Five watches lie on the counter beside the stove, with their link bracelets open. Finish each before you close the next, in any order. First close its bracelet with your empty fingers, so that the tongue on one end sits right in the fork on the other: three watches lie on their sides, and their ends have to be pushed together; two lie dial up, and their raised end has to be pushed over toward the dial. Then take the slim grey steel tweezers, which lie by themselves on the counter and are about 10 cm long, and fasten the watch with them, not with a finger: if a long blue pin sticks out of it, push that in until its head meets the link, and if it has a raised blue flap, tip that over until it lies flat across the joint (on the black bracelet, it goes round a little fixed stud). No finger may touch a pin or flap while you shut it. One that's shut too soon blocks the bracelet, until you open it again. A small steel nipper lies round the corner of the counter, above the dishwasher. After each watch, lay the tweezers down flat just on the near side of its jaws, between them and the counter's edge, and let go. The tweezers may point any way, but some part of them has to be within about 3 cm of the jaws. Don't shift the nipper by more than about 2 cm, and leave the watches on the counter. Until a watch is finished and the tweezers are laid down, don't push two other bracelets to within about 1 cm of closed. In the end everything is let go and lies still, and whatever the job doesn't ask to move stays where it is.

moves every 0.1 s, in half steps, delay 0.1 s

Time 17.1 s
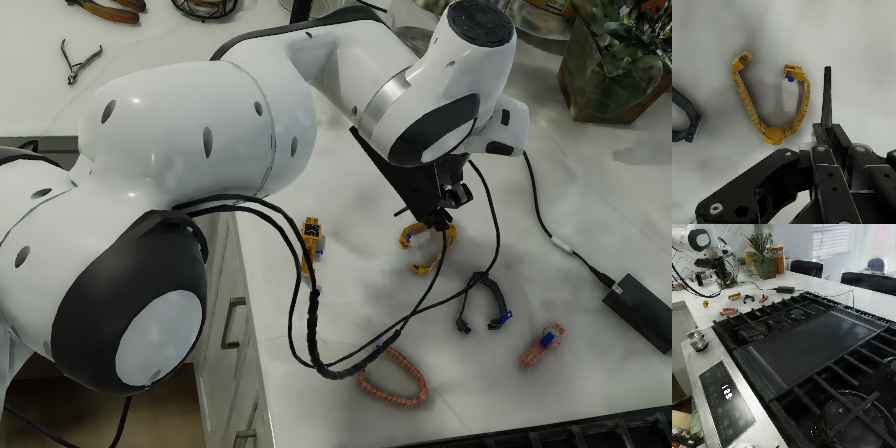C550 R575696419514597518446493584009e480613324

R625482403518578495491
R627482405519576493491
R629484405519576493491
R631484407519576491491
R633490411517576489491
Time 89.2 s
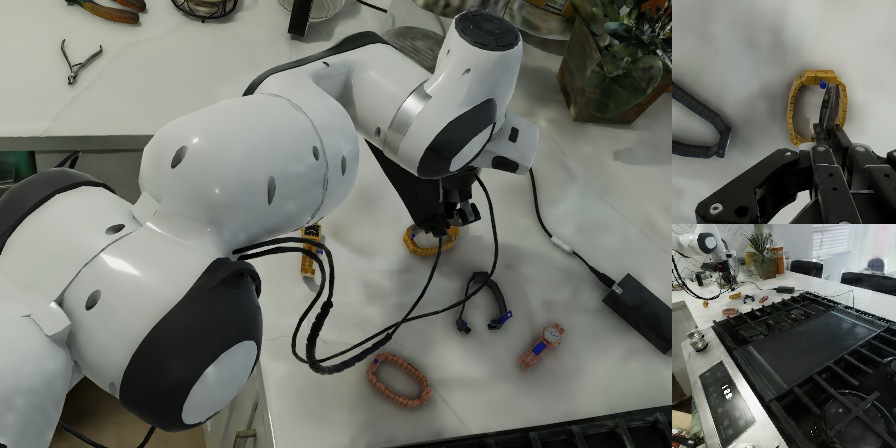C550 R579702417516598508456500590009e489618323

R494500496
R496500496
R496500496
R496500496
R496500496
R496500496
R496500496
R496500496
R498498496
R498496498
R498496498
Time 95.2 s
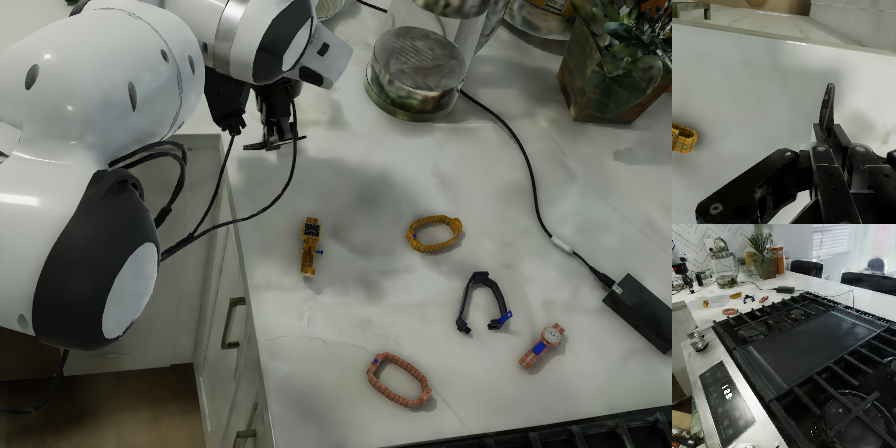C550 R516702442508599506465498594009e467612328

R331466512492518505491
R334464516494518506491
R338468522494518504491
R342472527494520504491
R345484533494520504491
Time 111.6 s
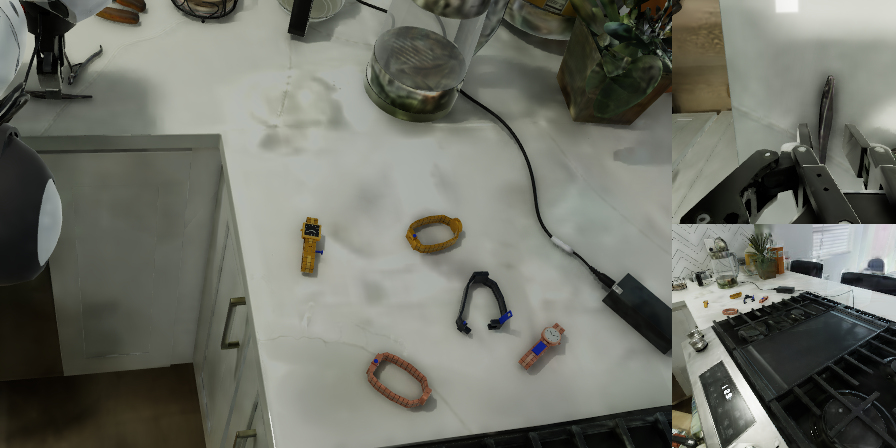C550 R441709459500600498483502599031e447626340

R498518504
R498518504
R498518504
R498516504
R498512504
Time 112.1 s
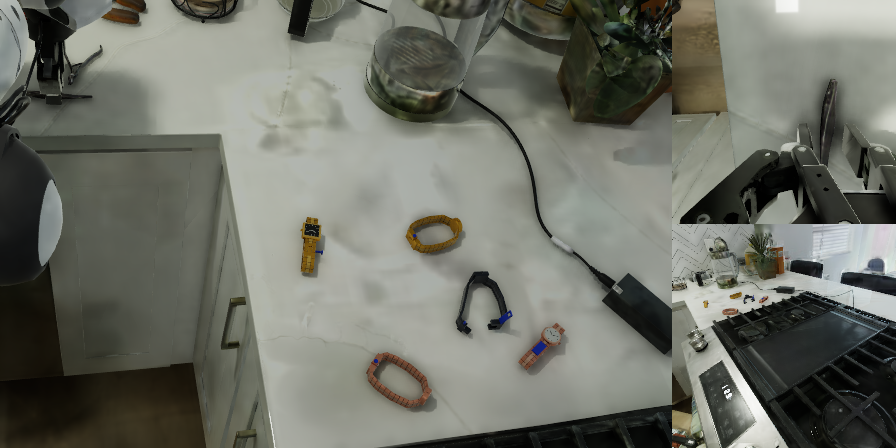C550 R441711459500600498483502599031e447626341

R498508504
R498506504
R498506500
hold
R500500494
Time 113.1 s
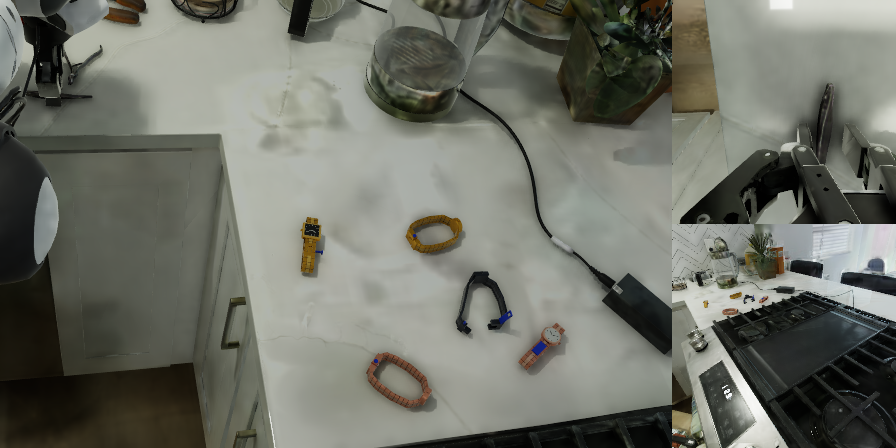C550 R441713459501600500483500599031e446626340

hold
hold
hold
hold
R500498500500502502470
R500498500500502502470
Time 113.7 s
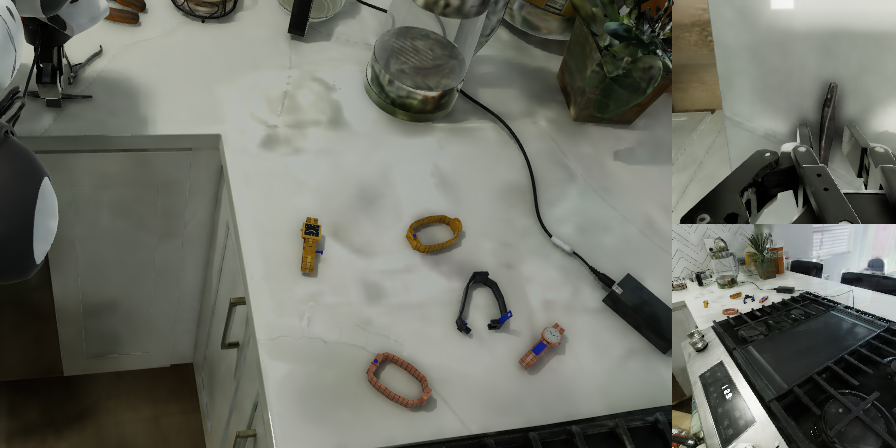C550 R441713459501600500483500599029e446625340

R498500500500502502473
R496500500498500502482
R496500500498500502491
R496500500498500502491
R496500500498500502491
R496500500
R496500500
R496500500
R496500502
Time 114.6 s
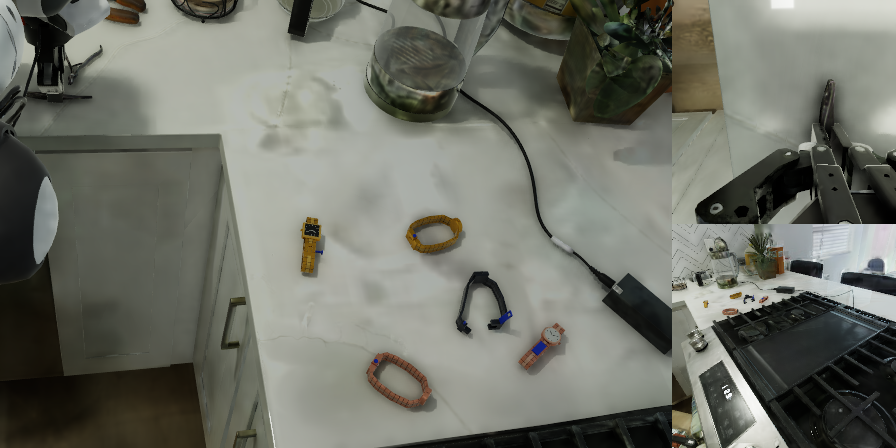C550 R441713459501600500484500599009e446625340

R498500504
R498500506
R502474506
R506450504
R545430485502500498491
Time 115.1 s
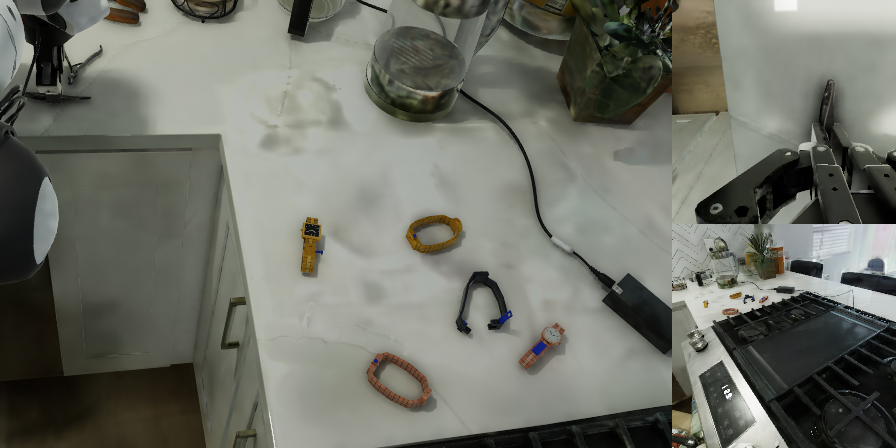C550 R441712458500600499484501599009e447625340

R585420464502500496491
R631436435502502494491
R661456411503500492491
R674476394501498492491
R674488390503498490491
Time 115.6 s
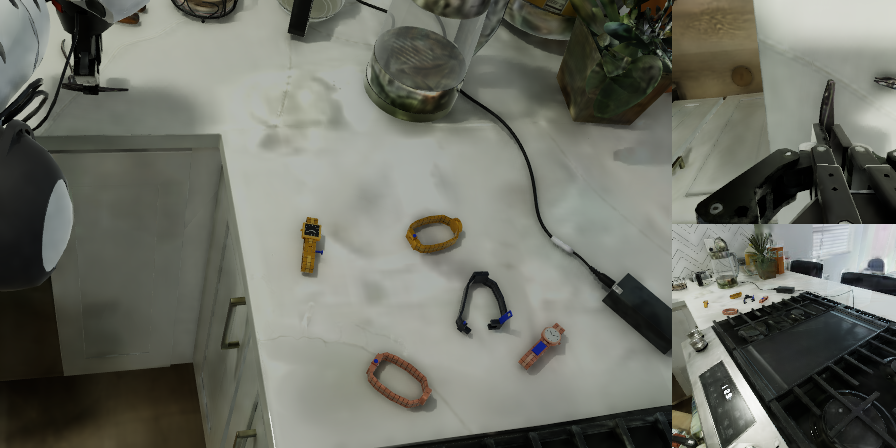C550 R459702454502600499488501599009e451618335

R671494388505496490491
R667494388505496488491
R665494388505494488491
R662492389505494486491
R662492393507494486491
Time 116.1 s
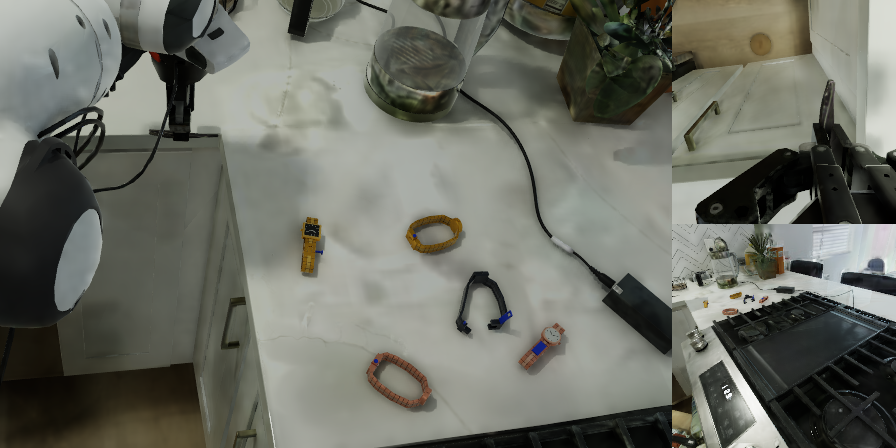C550 R492702437506600498491503600009e459607325

R662490395507494486491
R662492395507494486491
R662492397505494486491
R660494399505494486491
R659496403505492486491
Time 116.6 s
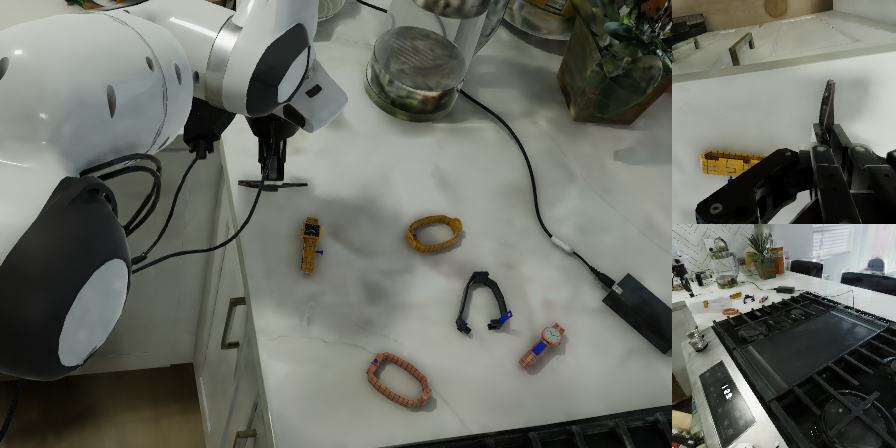C550 R524702421511599499494502600009e466602318

R645496412505492486491
R630498421503492486491
R599496437503492488491
R576496451503492488491
R544496471503490490491
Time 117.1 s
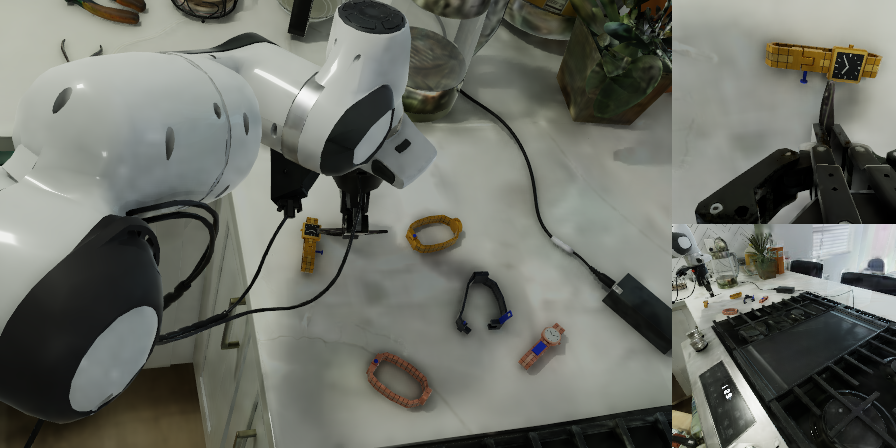C550 R549703406515599499495501600009e472601314

R521498483503490490491
R509498491503490492491
R507496492503490492491
R507496492503490492491
R507496492503490492491
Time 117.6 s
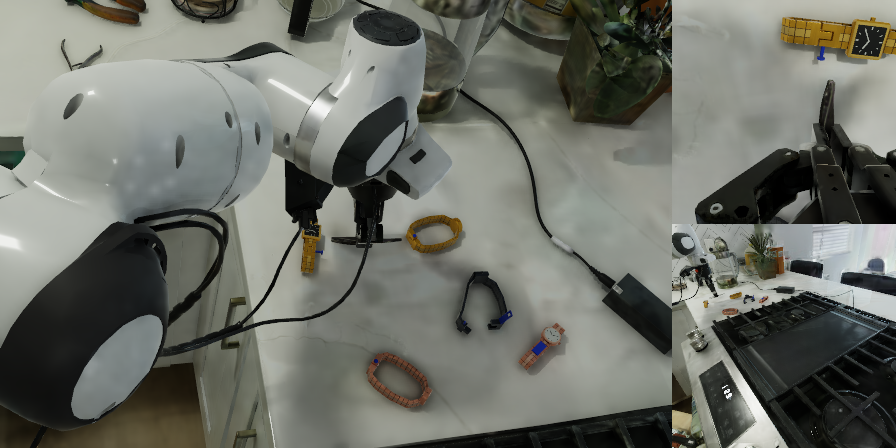C550 R553703405516599500495501600009e473601313

R503496490502492494491
R499494490502494496491
R497492492
R496492496
R498494498
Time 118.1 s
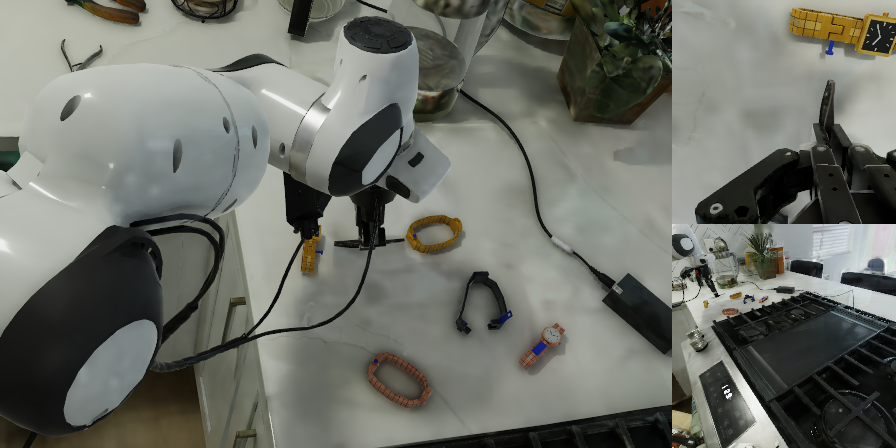C550 R554703404519598501491500600009e472600312

hold
hold
R504504502
R504504502
R502504504
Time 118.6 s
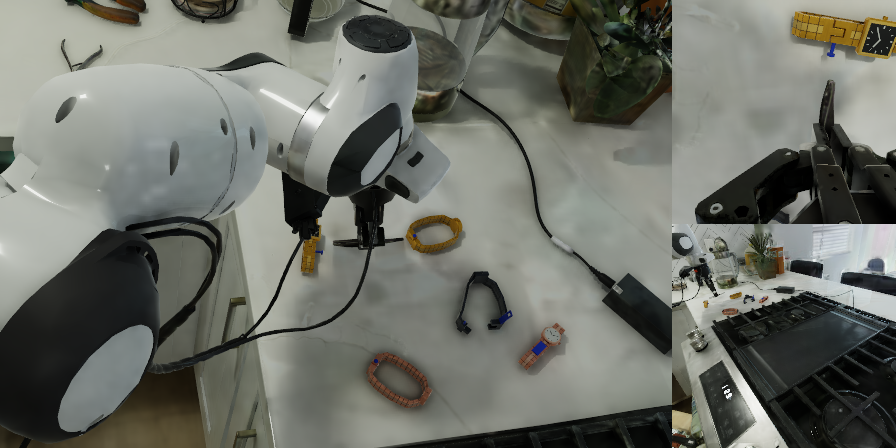C550 R553702403519598502490500600009e472599311

R502504504
R502504504
R504504504
R504504502
R502518504
R502532504
R498542506
R494546504
R494534504
R496518504
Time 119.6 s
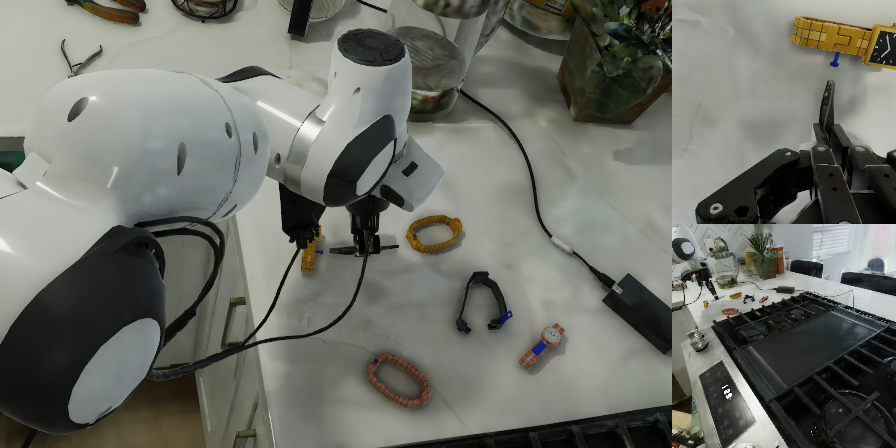C550 R553707404519598502490500599009e473600313

R498504502
hold
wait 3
R494498502
R490498501
R484498501
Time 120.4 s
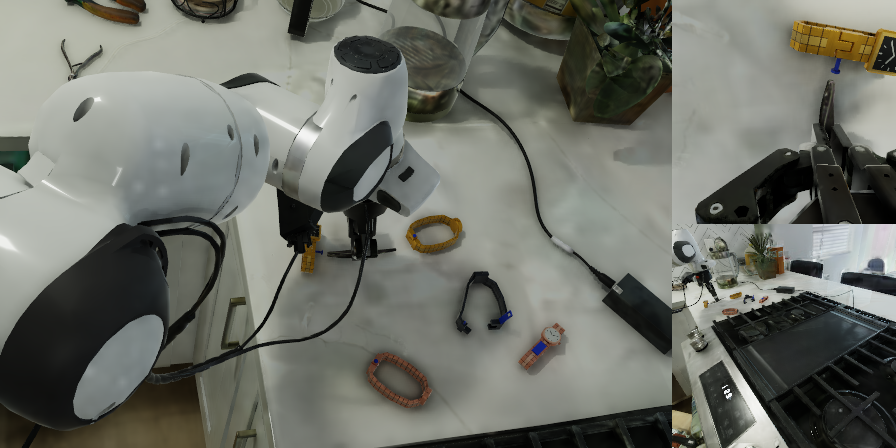C550 R553709404519598502490500599009e473601314

R480498501
R478496498
R476496498
R476494496
R474494494
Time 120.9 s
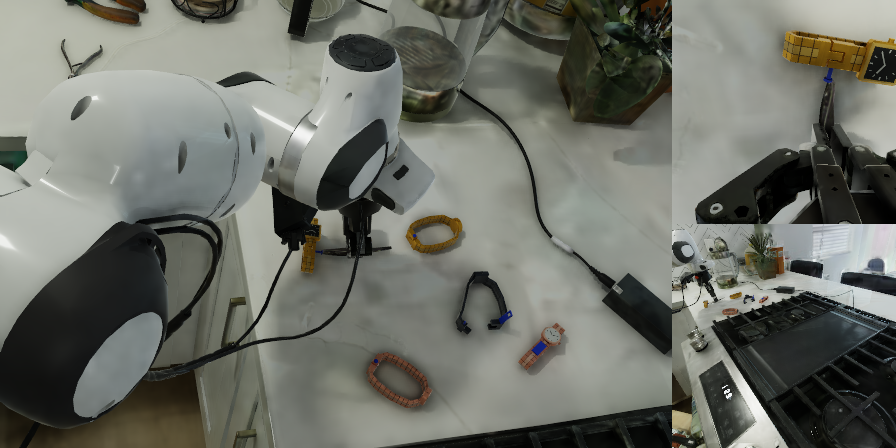C550 R551709405519598502490500600009e473601314

R478492492
R483492491
R487492491
R491494491
R490494493
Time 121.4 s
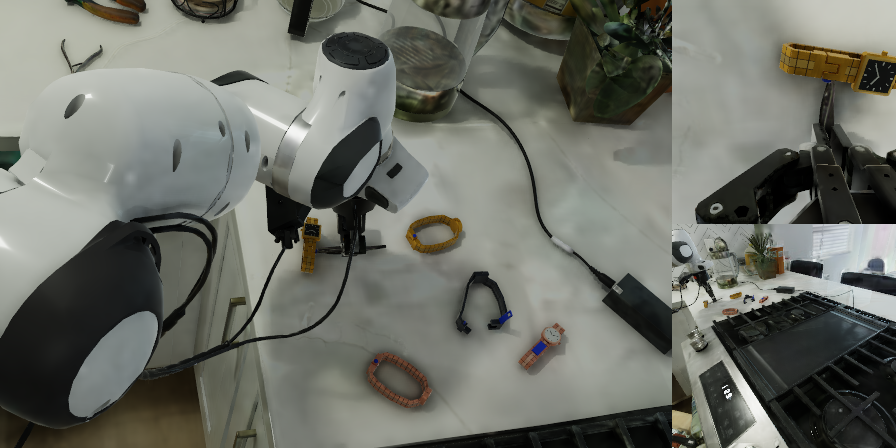C550 R549709405519598502490500600009e472600313

R490494493
R490494493
R492496493
R496498496
hold
hold
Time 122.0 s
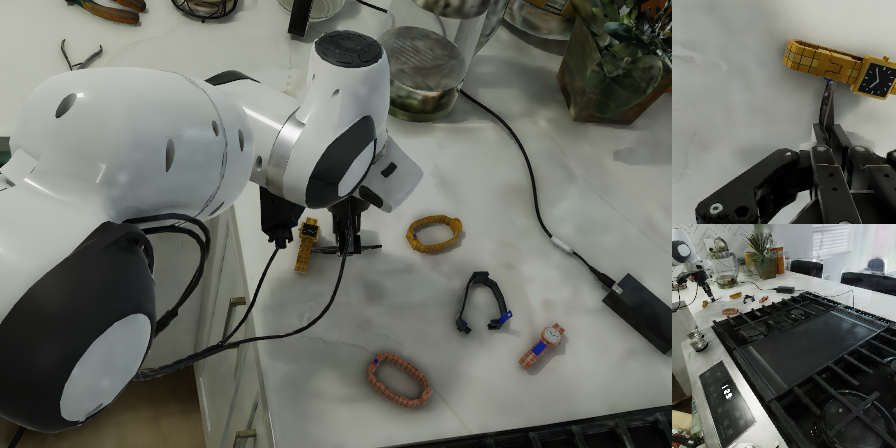C550 R548708404519598502491500600009e471599312

R504502500
R504502500
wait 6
R506484502
R512466503
R481444517498500502491
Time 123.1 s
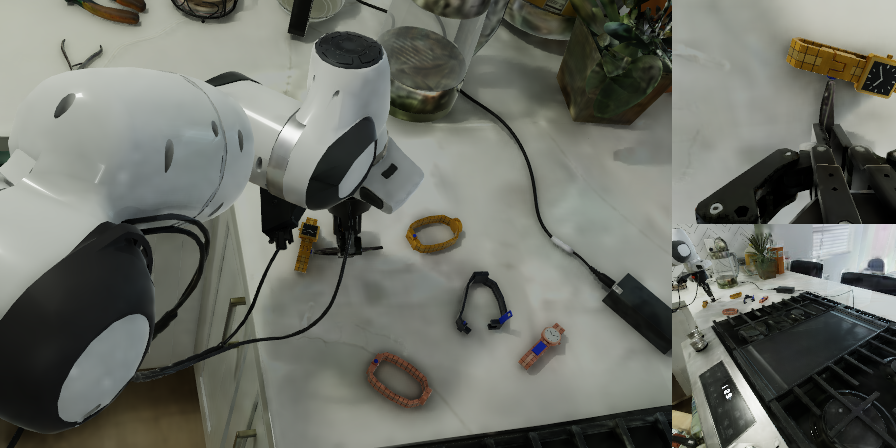C550 R548708404519598502491500600009e471599312

R446426528
R394436547495498508491
R359454562495498510491
R341474569495498512491
R339490571493500512491
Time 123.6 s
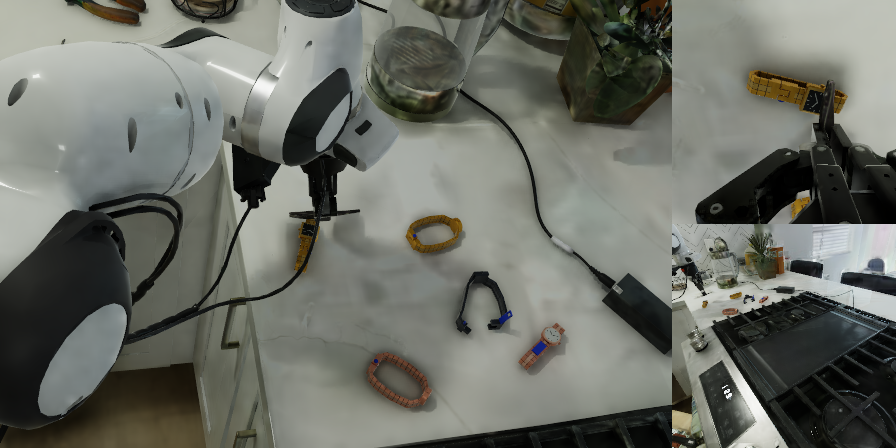C550 R535699412518598504489498599009e467597311

R344496571493500512491
R348496573493500512491
R352498578493500512491
R352500582493500514491
R352504584493500514491
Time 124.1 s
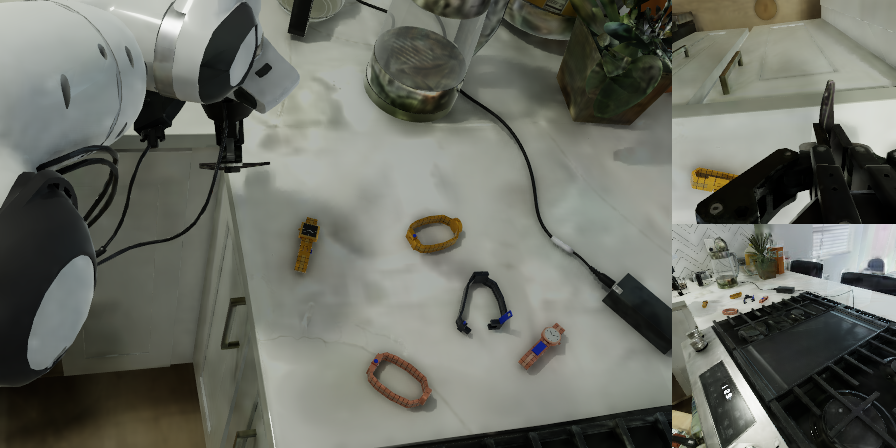C550 R504698426513599503487498599009e460598314

R349506587493500516491
R347510589493500516491
R345512591493500516491
R345516591493500516491
R345520591493502518491
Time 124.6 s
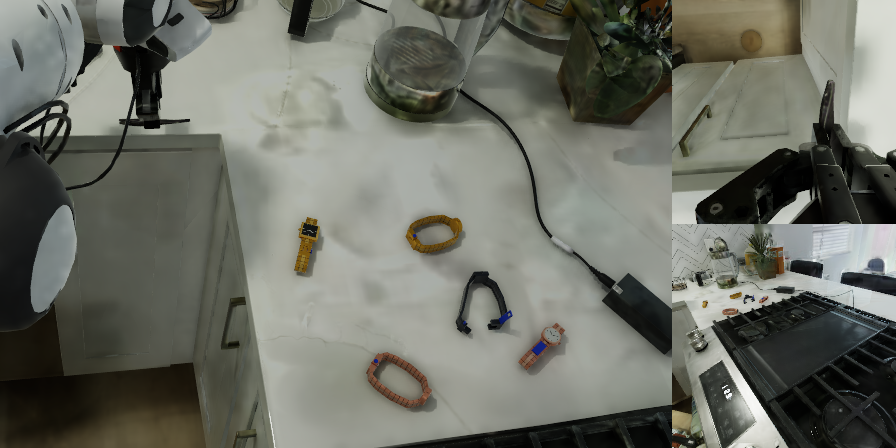C550 R476698441509600503484499599009e455604322

R362522584493502516491
R378524575493502516491
R405524561493502514491
R424520551493502514491
R454514533495502512491
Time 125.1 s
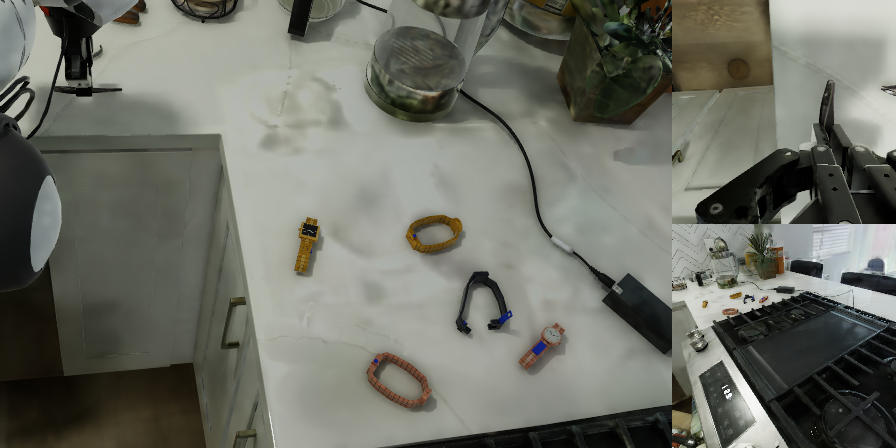C550 R454701452505600502483499599009e449613332

R472506520495502512491
R485502509495502510491
R488500503493502510491
R488500499493502510491
R488500499493502510491
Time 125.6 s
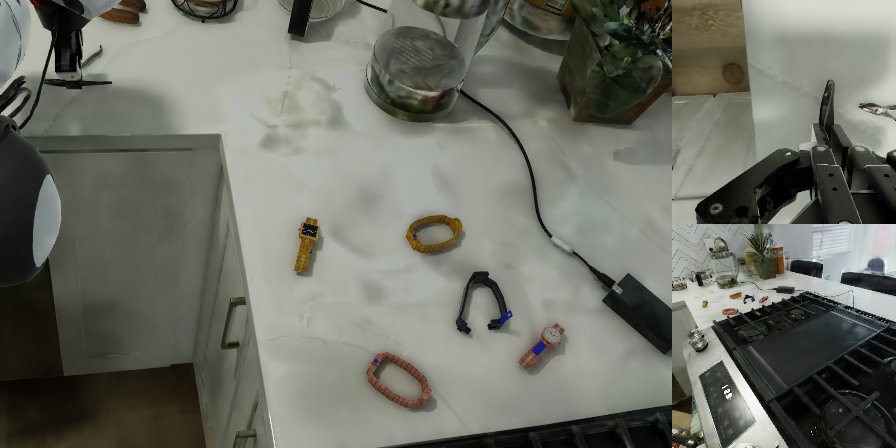C550 R449702457504600502483498599009e448618336

R492502501495502508491
R496502504498500506491
hold
hold
hold
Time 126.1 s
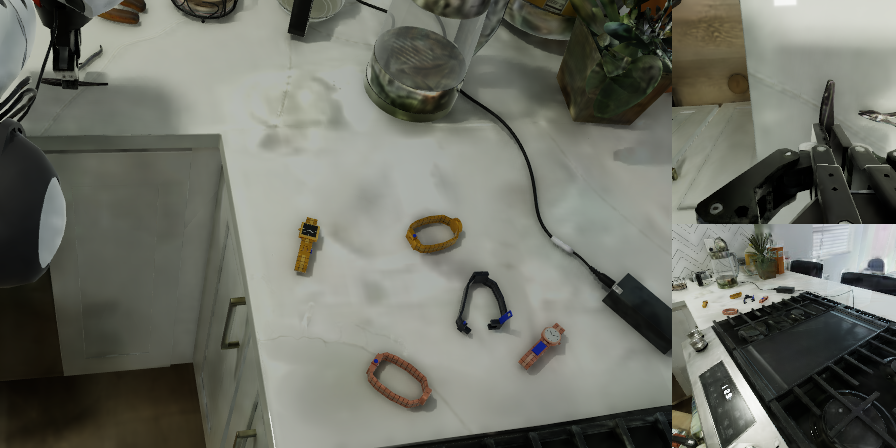C550 R448703457500600499485501599009e449620337

hold
hold
hold
hold
hold
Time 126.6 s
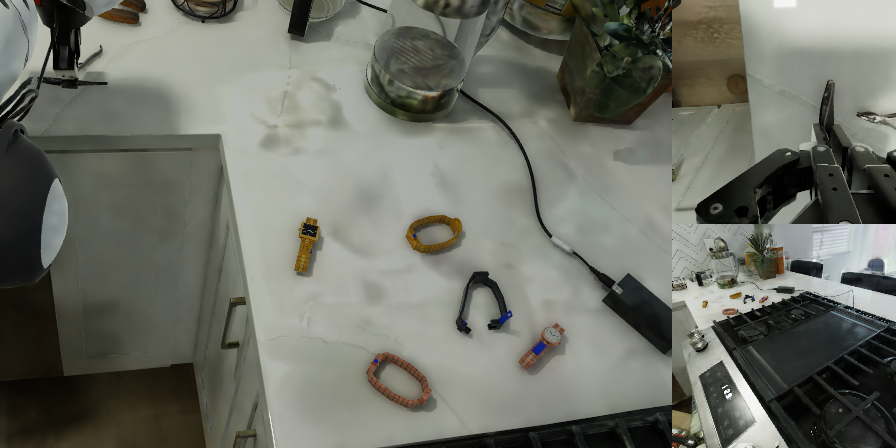C550 R448703457500600500484500599009e449621338

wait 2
R481510507
R463522515
R457536519
R458548523
R472548522
